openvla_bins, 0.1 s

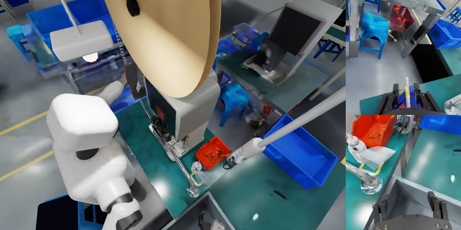R 178 476 760, 41 -27 87, 86 41 -28, 72. L -35 -256 1269, 88 21 43, 30 46 -83, 27. Camera 1049, 0 -54 -84

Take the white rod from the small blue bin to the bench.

128 128 128 128 128 128 255 130 129 128 128 128 128 92
